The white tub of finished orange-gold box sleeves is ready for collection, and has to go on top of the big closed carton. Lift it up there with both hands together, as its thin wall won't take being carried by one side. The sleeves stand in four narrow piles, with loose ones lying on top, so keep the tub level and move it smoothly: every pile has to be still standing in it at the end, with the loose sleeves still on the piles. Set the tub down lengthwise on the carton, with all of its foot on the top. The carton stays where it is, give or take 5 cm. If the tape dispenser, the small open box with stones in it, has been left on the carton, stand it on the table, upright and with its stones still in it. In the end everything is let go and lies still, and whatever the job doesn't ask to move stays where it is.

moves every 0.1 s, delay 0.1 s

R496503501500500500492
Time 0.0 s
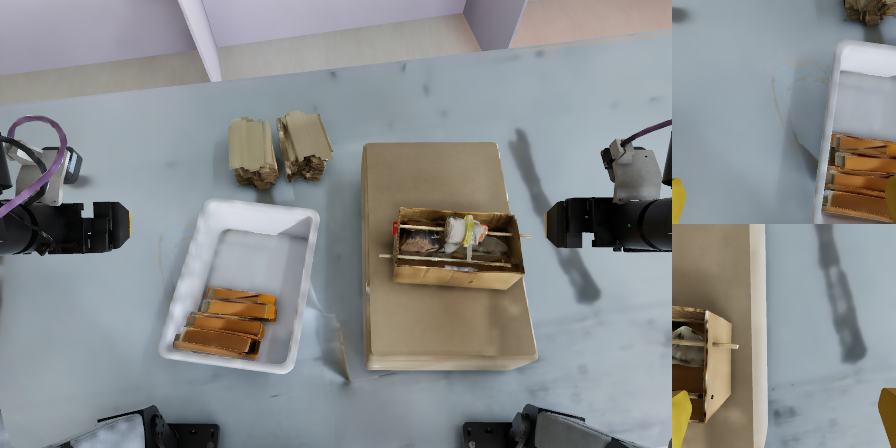C564 R587641320500589545600500500093 L409638320499588548600500502093

R491506501499501500492
R479513503499502500473
R467517505500503500476
R462519505500505499464
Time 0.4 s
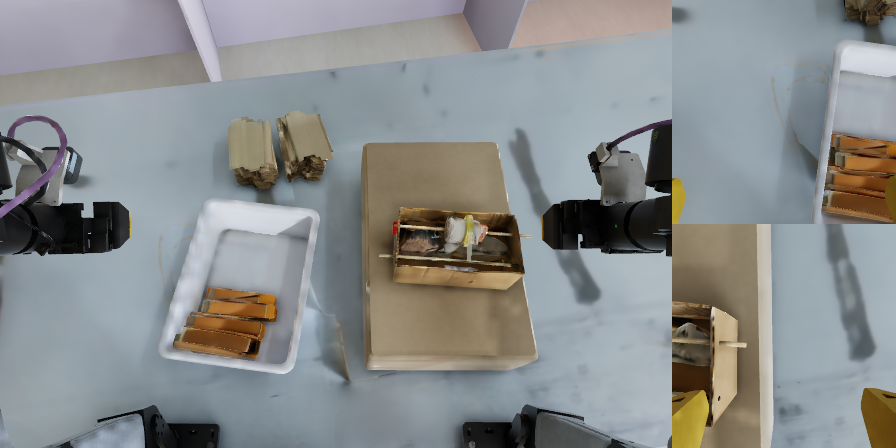C564 R583645320498591541600501501068 L409638320499588548600500502093

R463517505502508499477
R475509506504509498480
R485504505505509499492
R497497504506508499495
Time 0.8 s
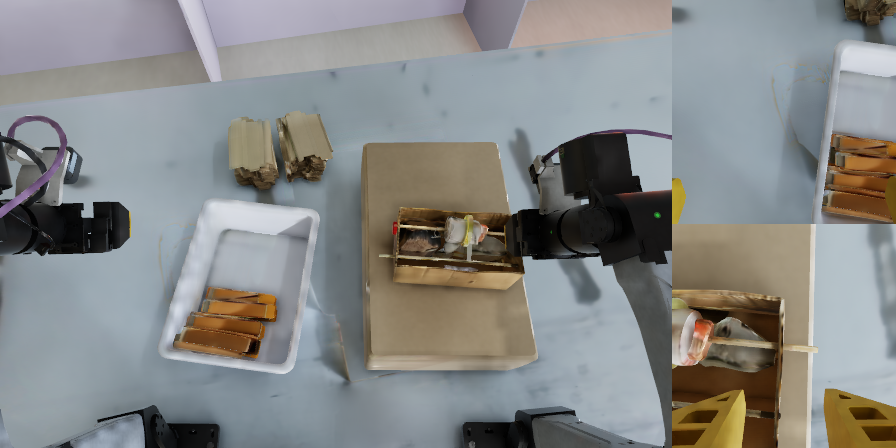C564 R570653320499593537600501501034 L409638320499588548600500502093

R501494503505506499500
R502493501505504499500
R502493500504503499500
R501493500504502499500
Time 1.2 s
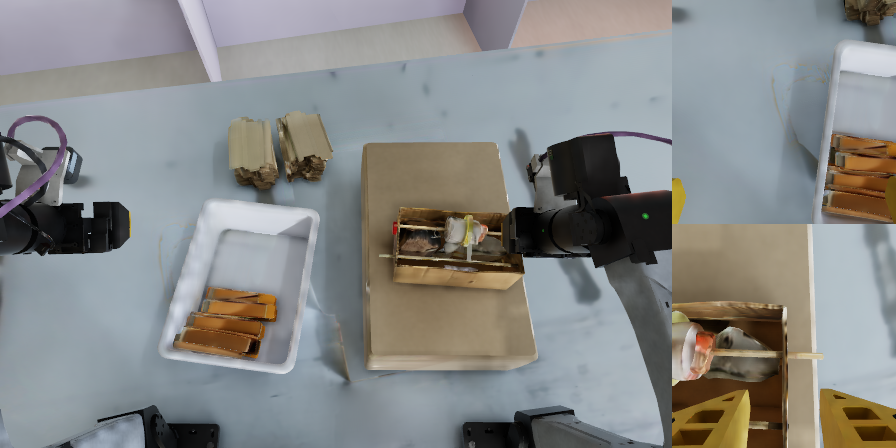C564 R569654321501592538600501496031 L409638320499588548600500502093

R501493499504501499500
R501494499503501499500
R501496499
hold
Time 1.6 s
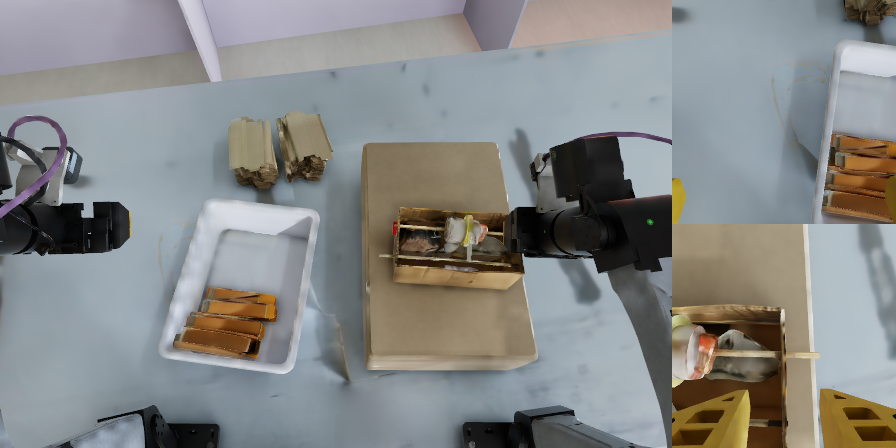C564 R569652321502591541600500495031 L409638320499588548600500502093

hold
hold
R499505500
R498510499
R498517498
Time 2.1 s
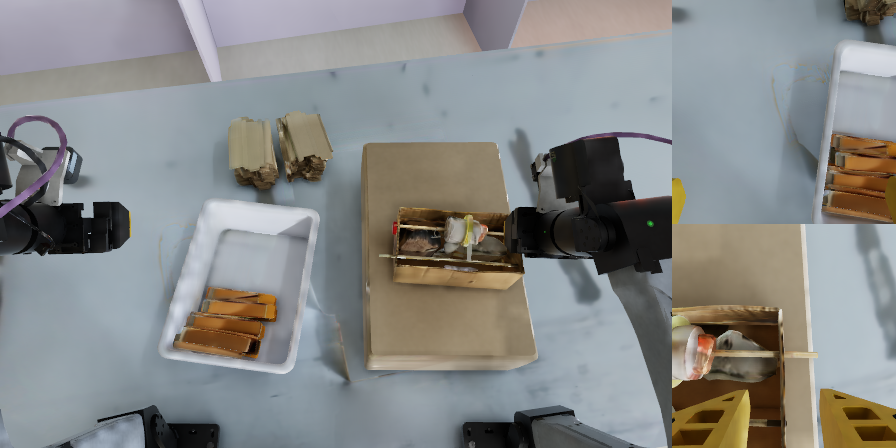C564 R570653321503591541600500494031 L409638320499588548600500502093

R498518498
R499513500
R499510503
R499508504
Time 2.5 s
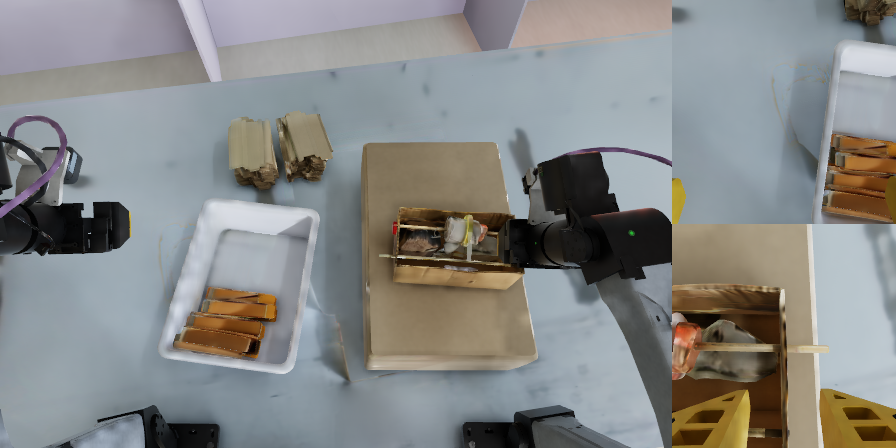C564 R569659320503592539600499495031 L409638320499588548600500502093

R499508503
R500505502
R500505502
R500505501
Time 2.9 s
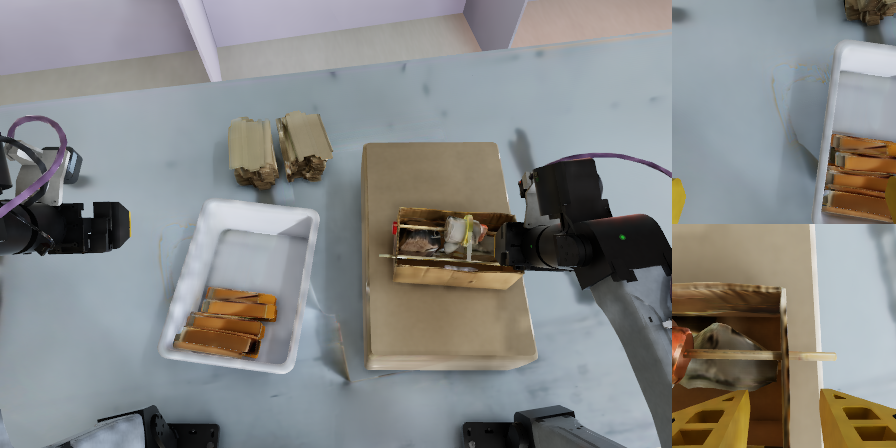C564 R569662320503592540600499495031 L409638320499588548600500502093

R500505501
R500504501
R500503501
hold
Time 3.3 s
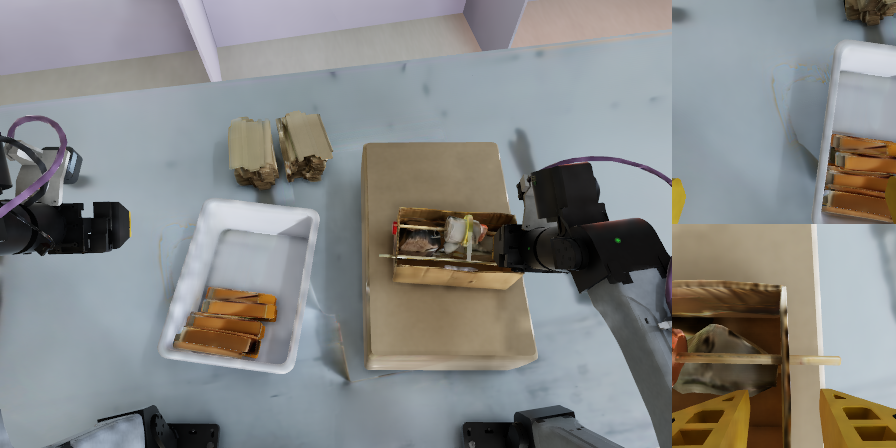C564 R569664320503591541600499495031 L409638320499588548600500502093

hold
hold
hold
hold
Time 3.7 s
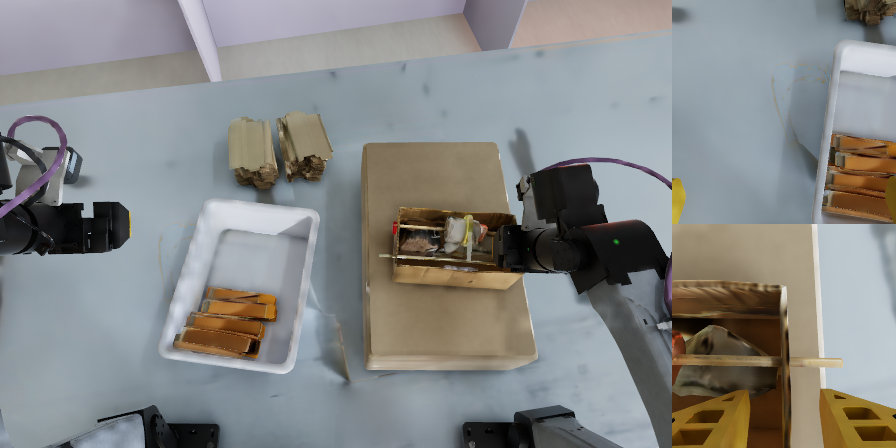C564 R569664320503591541600500495031 L409638320499588548600500502093

hold
hold
hold
R500500500500500500468
R500500500500500500468
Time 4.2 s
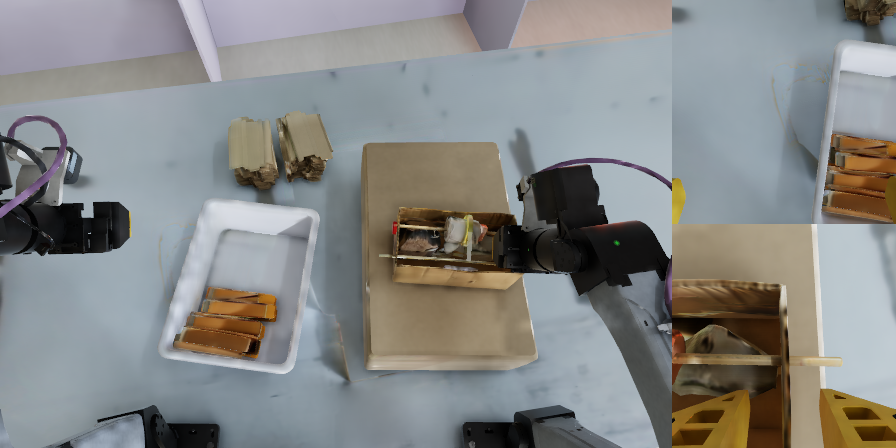C564 R569664320503591541600500495031 L409638320499588548600500502093

R500500500500500500488
hold
hold
hold
